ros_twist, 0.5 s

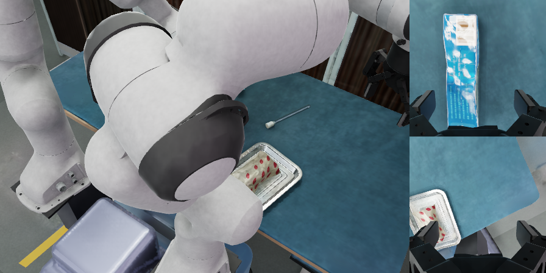R 338 -469 399, 0 -1 -100, -49 -87 0, 85. L 385 -32 102, 0 0 -100, -47 -88 0, 85. Camera -306 -473 909, 55 38 -75, 57 -82 0

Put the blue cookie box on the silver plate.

right_twist: {linear: {x: 0.000, y: 0.000, z: 0.000}, angular: {x: 0.00, y: 0.00, z: 0.00}}
right_gripper: {position: 0.085}
left_twist: {linear: {x: 0.010, y: 0.024, z: 0.001}, angular: {x: 0.00, y: 0.00, z: -0.02}}
left_gripper: {position: 0.085}
